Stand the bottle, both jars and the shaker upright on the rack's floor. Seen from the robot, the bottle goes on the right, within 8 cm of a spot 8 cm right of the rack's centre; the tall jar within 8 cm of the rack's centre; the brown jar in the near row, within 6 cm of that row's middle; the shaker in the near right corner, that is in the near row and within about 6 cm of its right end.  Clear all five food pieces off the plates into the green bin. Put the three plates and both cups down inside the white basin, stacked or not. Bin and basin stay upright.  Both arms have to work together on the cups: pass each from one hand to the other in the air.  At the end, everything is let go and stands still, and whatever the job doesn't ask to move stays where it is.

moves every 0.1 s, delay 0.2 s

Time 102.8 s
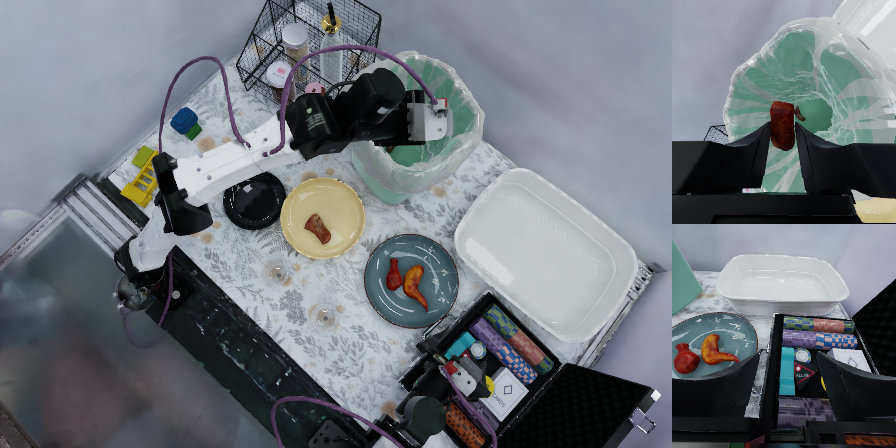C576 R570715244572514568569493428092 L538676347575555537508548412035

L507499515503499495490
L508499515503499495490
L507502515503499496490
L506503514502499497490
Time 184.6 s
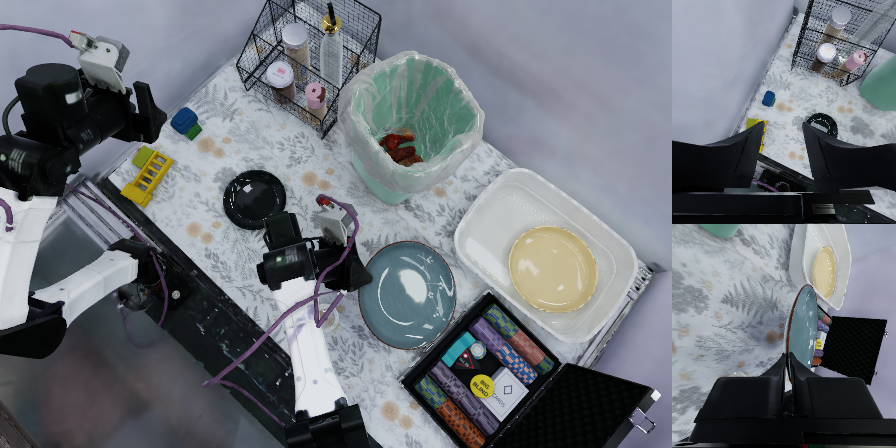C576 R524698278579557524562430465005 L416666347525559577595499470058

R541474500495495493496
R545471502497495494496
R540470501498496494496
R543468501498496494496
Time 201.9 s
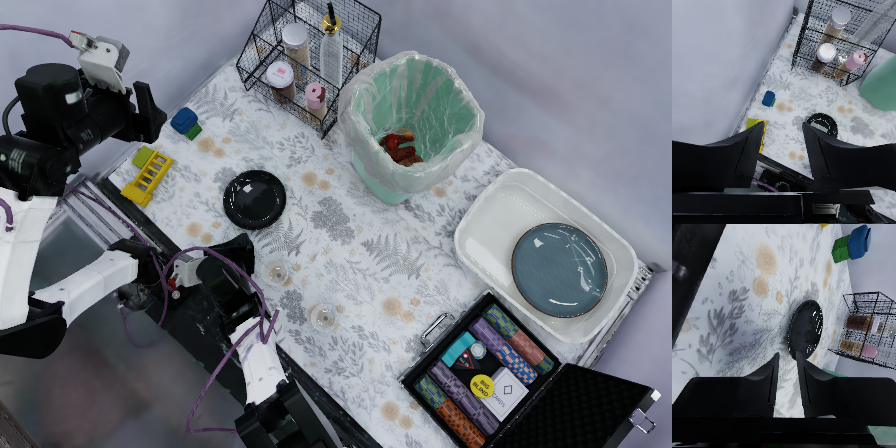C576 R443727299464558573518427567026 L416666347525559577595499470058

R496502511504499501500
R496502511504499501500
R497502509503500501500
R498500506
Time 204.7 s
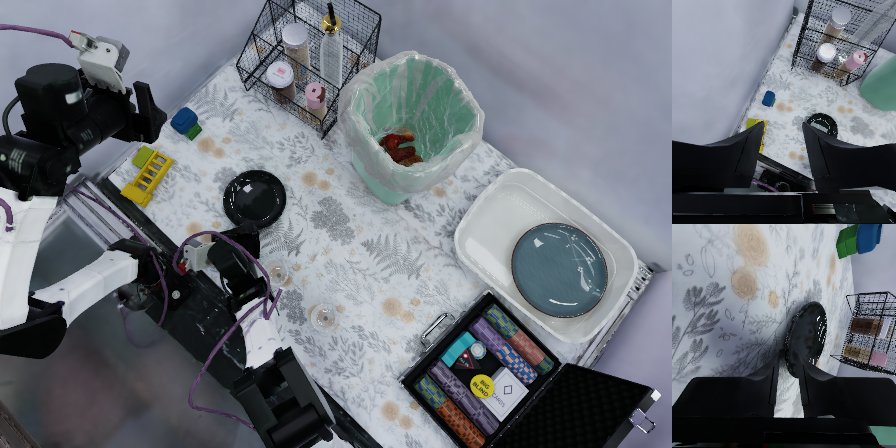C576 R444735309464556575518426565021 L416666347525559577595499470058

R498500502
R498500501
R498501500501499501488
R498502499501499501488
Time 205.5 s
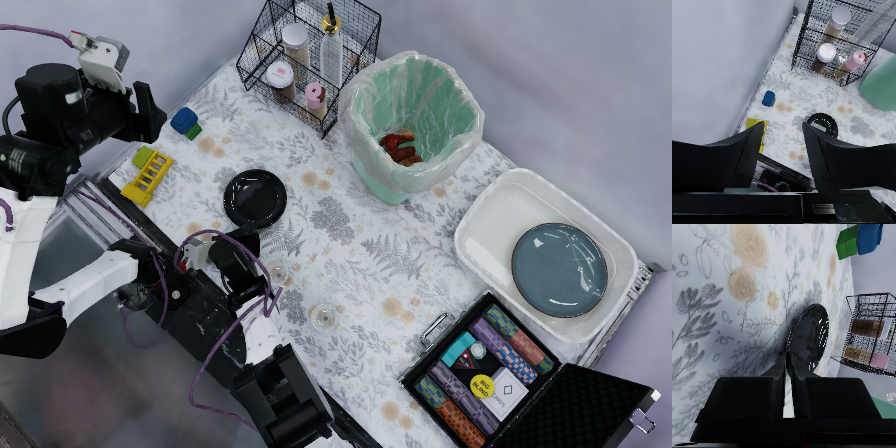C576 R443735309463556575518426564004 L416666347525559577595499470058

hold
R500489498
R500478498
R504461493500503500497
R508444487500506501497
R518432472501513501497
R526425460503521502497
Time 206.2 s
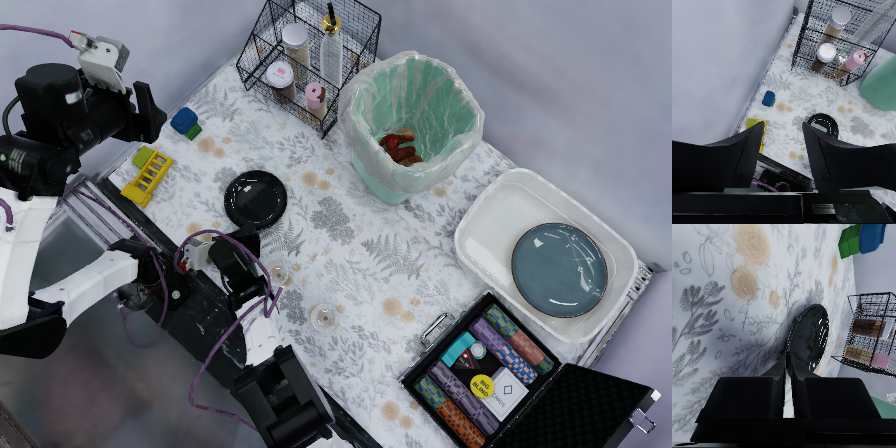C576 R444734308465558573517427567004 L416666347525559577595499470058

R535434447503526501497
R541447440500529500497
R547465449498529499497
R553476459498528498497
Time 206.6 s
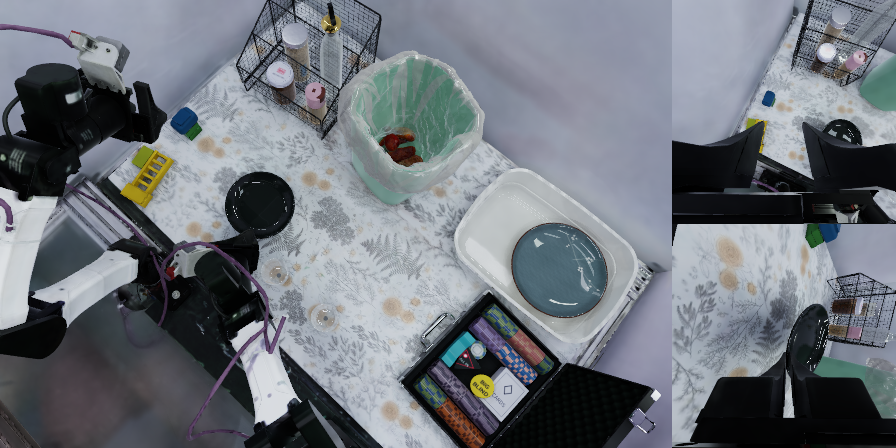C576 R450711297475554581531425559004 L416666347525559577595499470058

R555482466498526498497
R545489473498520497497
R547490479499519498497
R550489484500518498497
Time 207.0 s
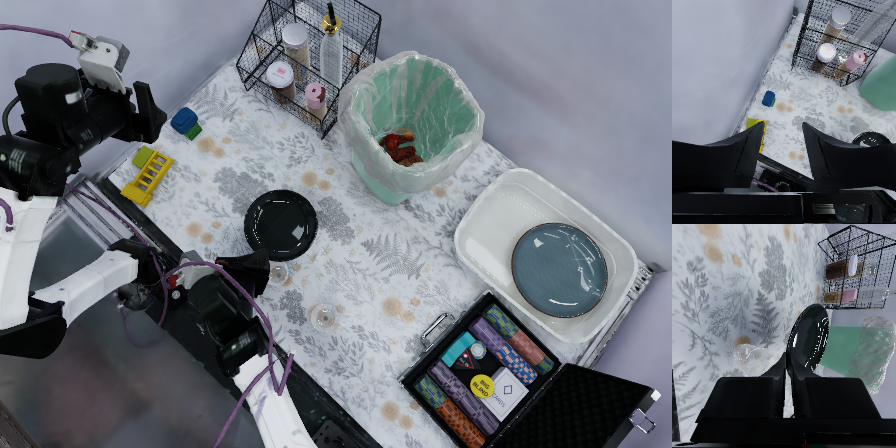C576 R462705288493555583542426553004 L416666347525559577595499470058

R558490485500519498497
R551490487500517497497
R550489489501516498497
R550492491501514498497
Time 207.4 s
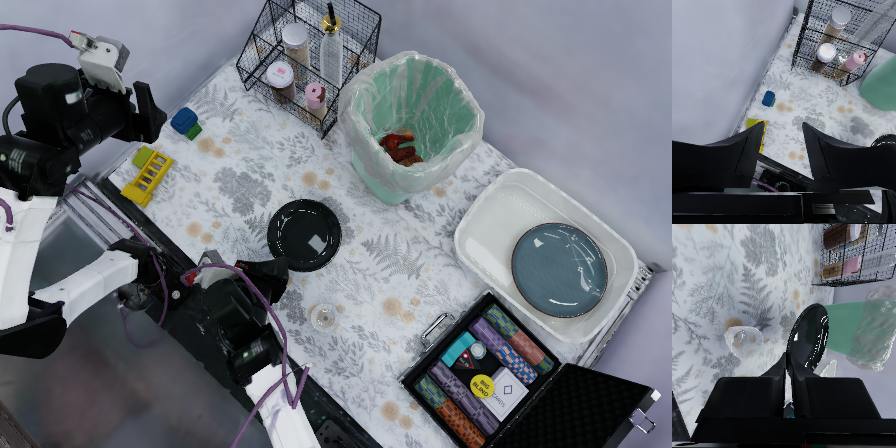C576 R474703286504556583550427547004 L416666347525559577595499470058

R555494491500515498497
R548495491500513497497
R546494492500512498497
R545495491500512498497
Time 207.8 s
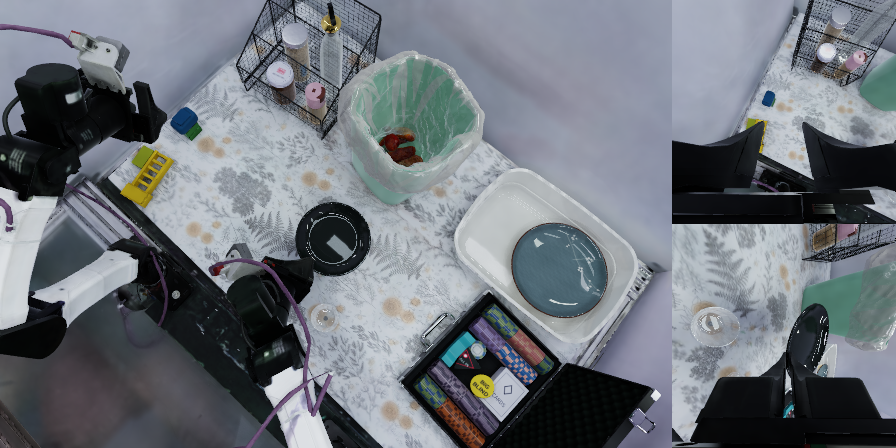C576 R488702287515556582555427540004 L416666347525559577595499470058

R551495491500513498497
R544494492500511498497
R543495491500510498497
R542495491499509498497
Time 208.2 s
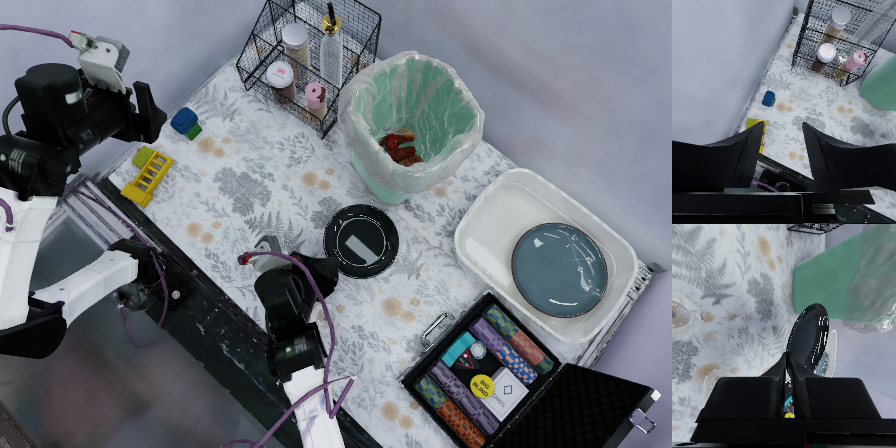C576 R502701287524555580559427533004 L416666347525559577595499470058

R547495491499510498497
R541495492499509497497
R540494492499509497497
R539494493499508497497
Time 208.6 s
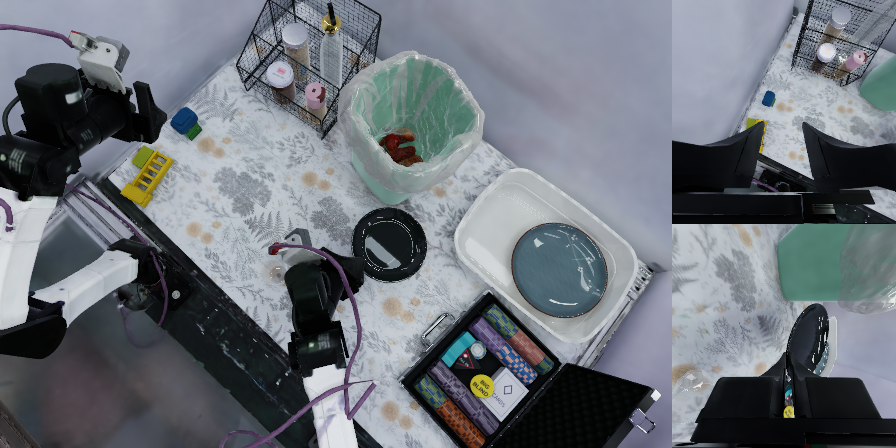C576 R515701287533555576563427526004 L416666347525559577595499470058

R545494494499509497497
R539493494499508497497
R539492496499508498497
R537491498500508498497
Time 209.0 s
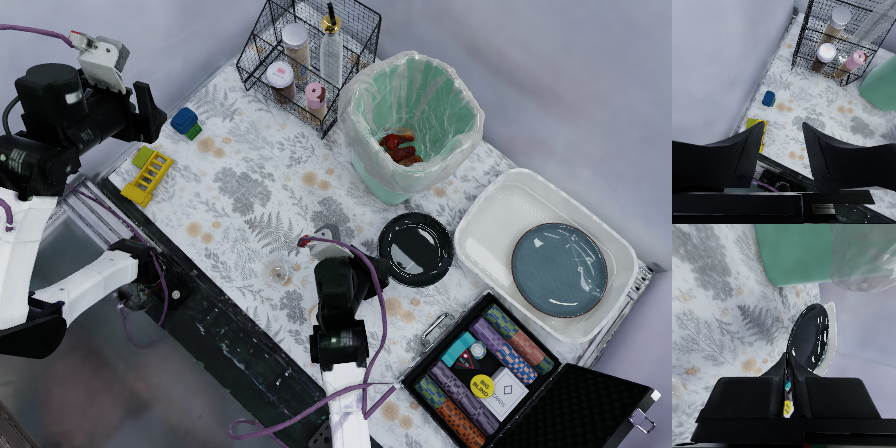C576 R528701286541556572565427520004 L416666347525559577595499470058

R543491500500509498497
R538490501500508498497
R538490502500508497497
R538489503500507498497
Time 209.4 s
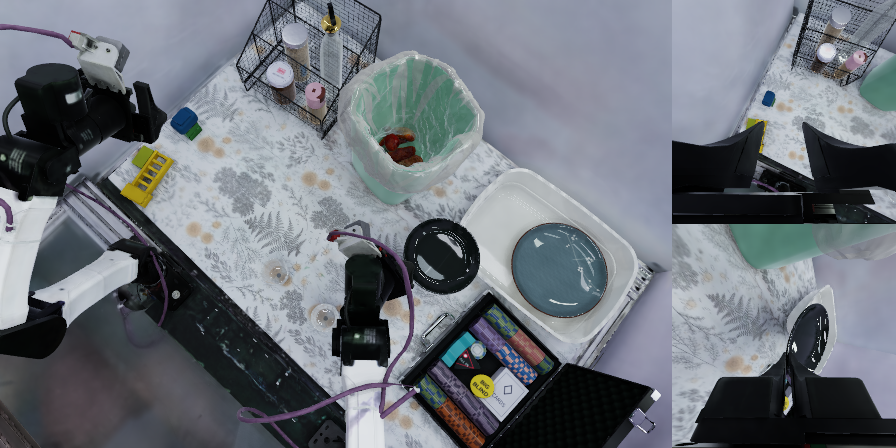C576 R540701285548556567567427513004 L416666347525559577595499470058

R543488504500509498497
R537489503500507498497
R538490502500508497497
R537492502500508498497
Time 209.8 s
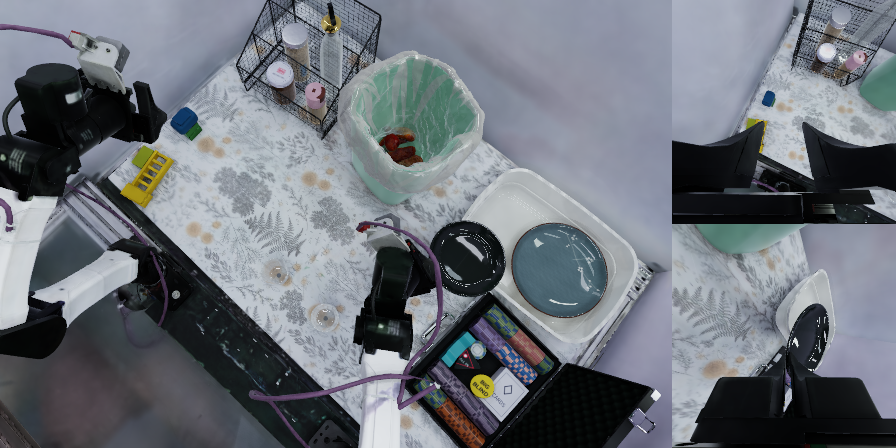C576 R553700286554556562568427506004 L416666347525559577595499470058

R543491504500510498497
R537490503500509498497
R539490502500510497497
R538492502499510498497
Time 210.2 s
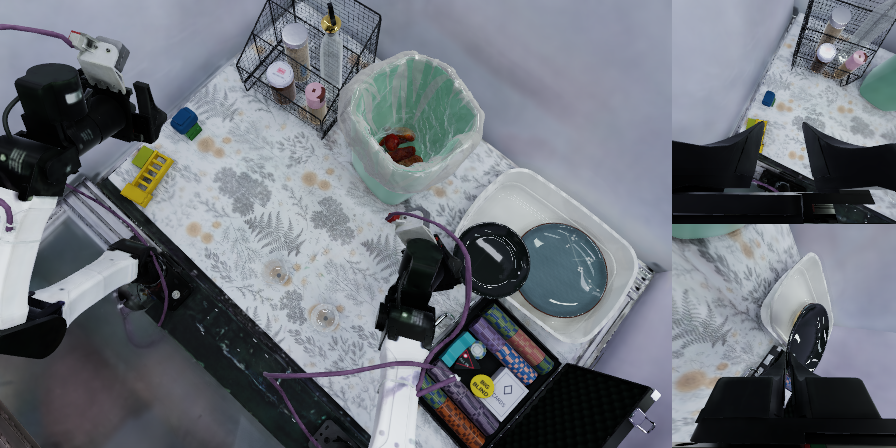C576 R565700287560556557568427500004 L416666347525559577595499470058

R544492504499512498497
R538493501499511498497
R540494499499512498497
R540494499499513498497
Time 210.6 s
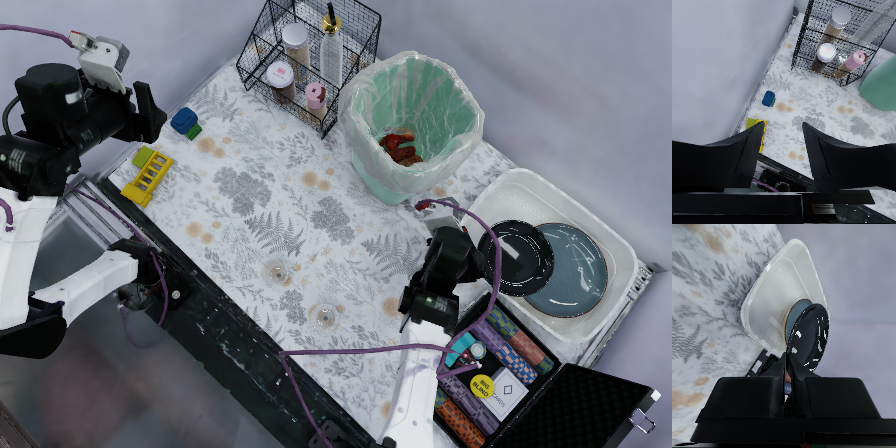C576 R577700290565556552568427494004 L416666347525559577595499470058

R546493502499515498497
R538494499500514498497
R539495496499515498497
R538495496499516498497
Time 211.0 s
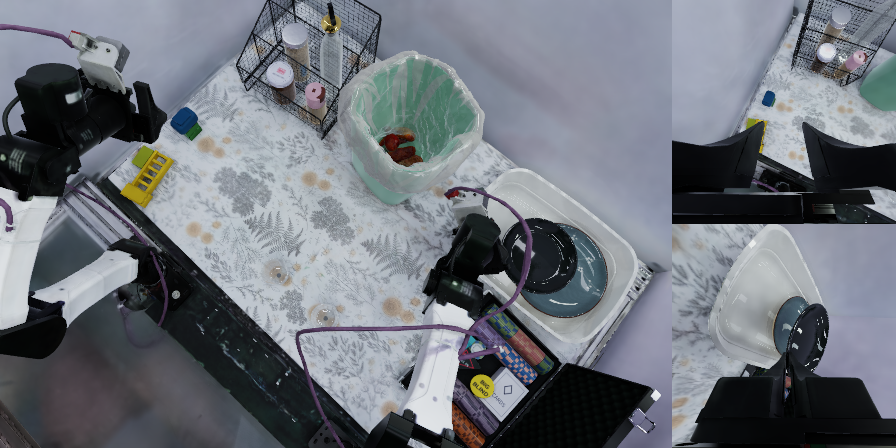C576 R590701293569556545567427488004 L416666347525559577595499470058

R541493500499516498497
R538494498499515498497
R531499492498514498497
R523501490498512498497
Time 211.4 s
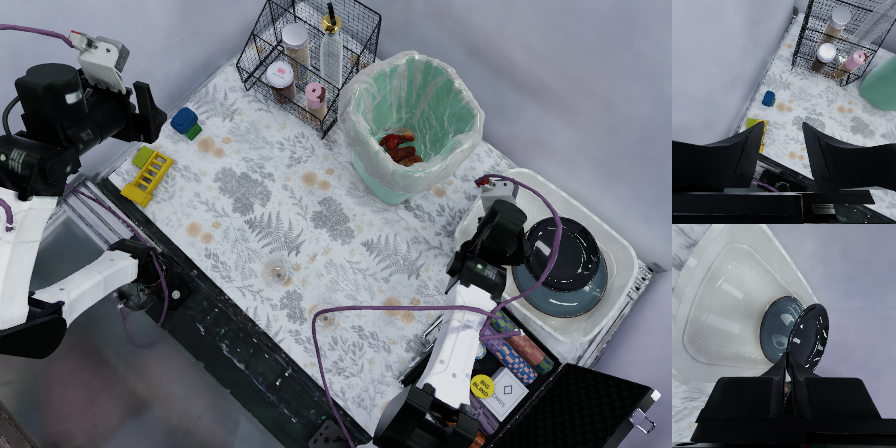C576 R601702295574556538565427480004 L416666347525559577595499470058

R518501492498510498497
R515500493498509498497
R514497494499508498497
R513495493499508498497
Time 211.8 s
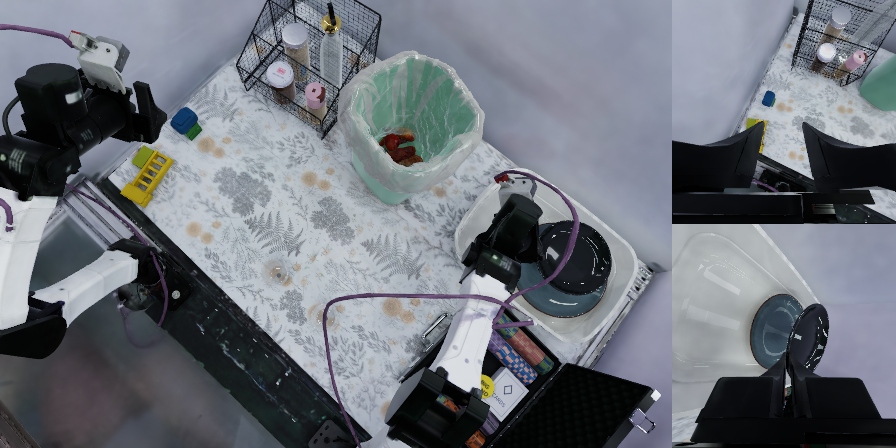C576 R607705295576557532564427477004 L416666347525559577595499470058

R513494492499508498497
R513494492499508498497
R512495492499508497497
R509495492499507498497
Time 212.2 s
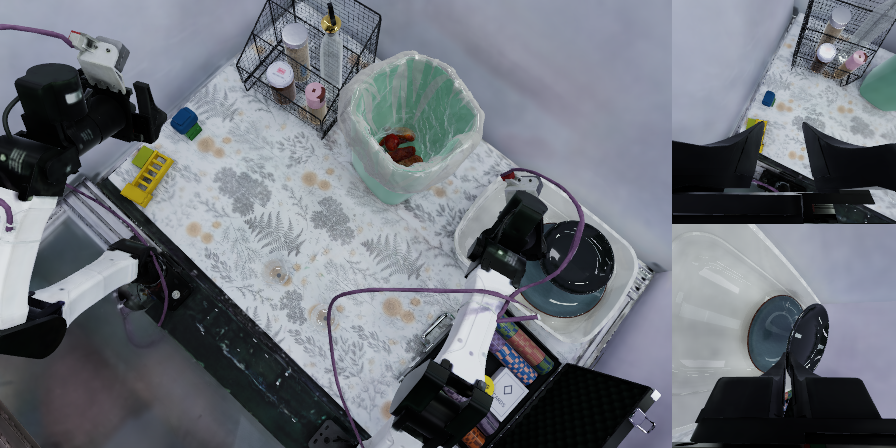C576 R610706296577557530564427475004 L416666347525559577595499470058

R507494491499506498497
R505492492499505498497
R505490492499505497497
R504490492499505497497
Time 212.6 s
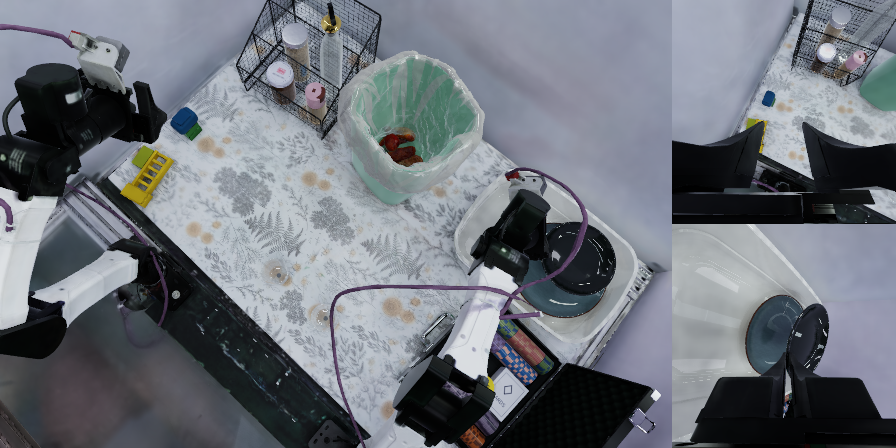C576 R611708296577557528564427474004 L416666347525559577595499470058

R504490492499505497497
R504491493499504497497
R503493495500503498497
R502496496
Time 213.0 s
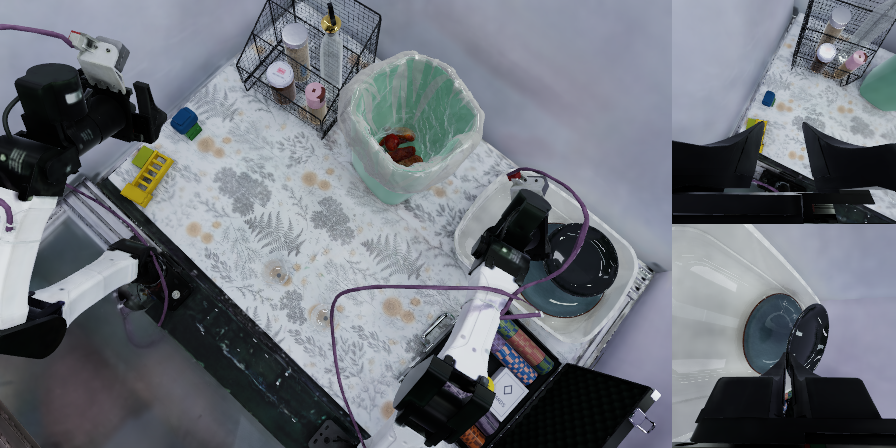C576 R612706295579556526562426473004 L416666347525559577595499470058

R500497498
R500497499
R499497500
R499497501
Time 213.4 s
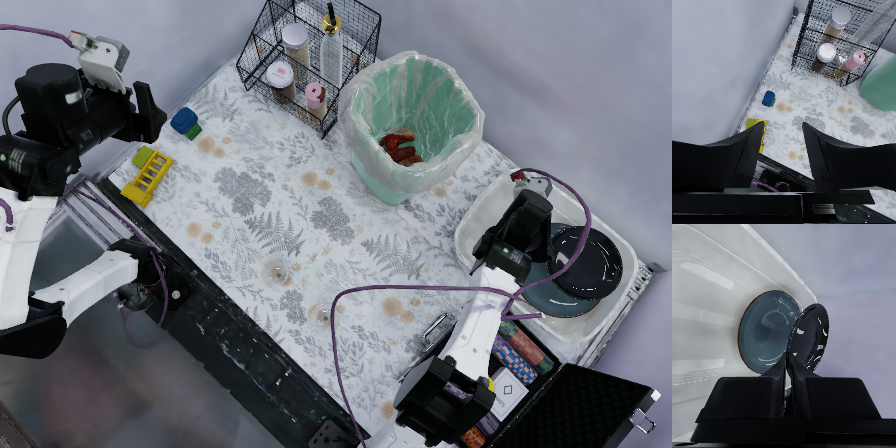C576 R613706294580555524560425472004 L416666347525559577595499470058

R499498501
R499498501
R499498501
R499498501
R499498501
R499498501
R499498501
R500511501
R500524501
R500538501
R500545501
R501541503
R502538505
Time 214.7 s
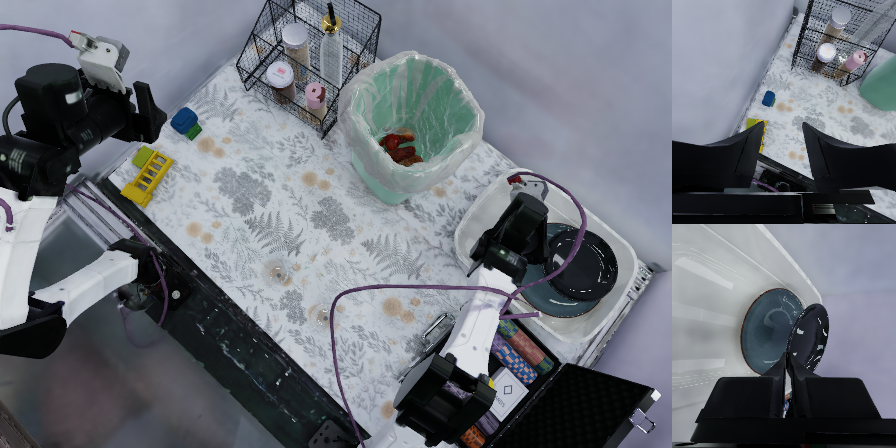C576 R612712293580556524561425472004 L416666347525559577595499470058

R503538505
R501540503
R500539502
R500534501
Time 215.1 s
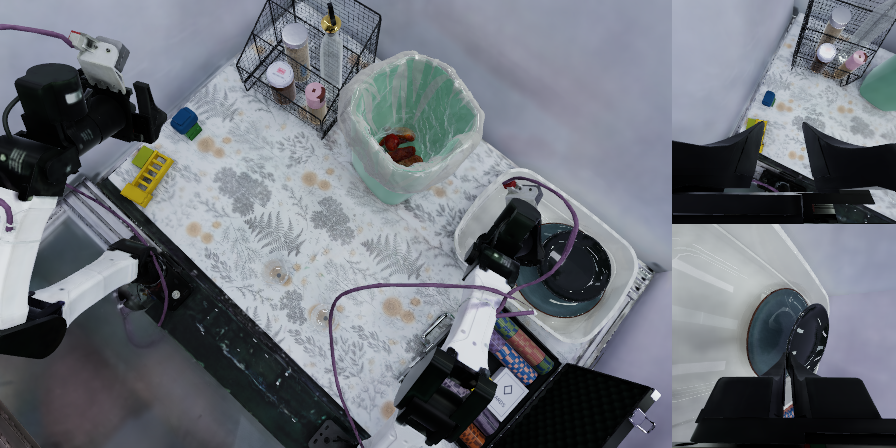C576 R613716294580554525559425470004 L416666347525559577595499470058

R500531501
R500530501
R499532500
R498534499497499502497
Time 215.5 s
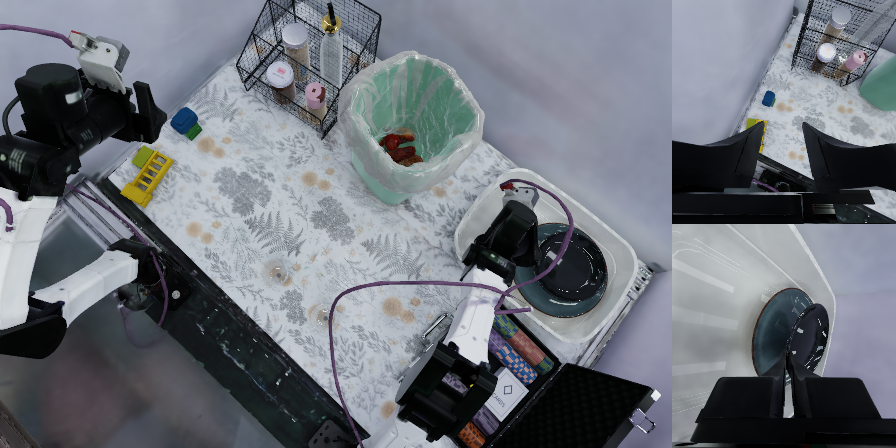C576 R613719294581553526559425470004 L416666347525559577595499470058

R498535498497499502497
R498531499497499502497
R499528499497500502497
R499525499497500502497
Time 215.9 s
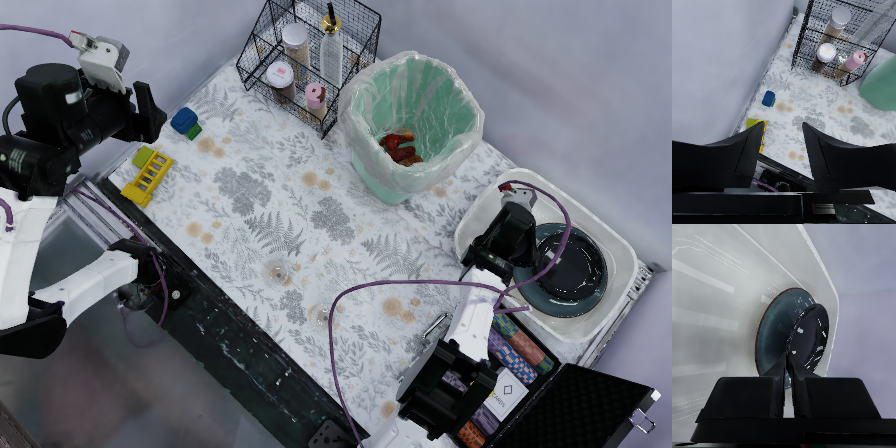C576 R613722294581553526559425470004 L416666347525559577595499470058

R499524499497499502497
R499522500
R499521500
R499520499
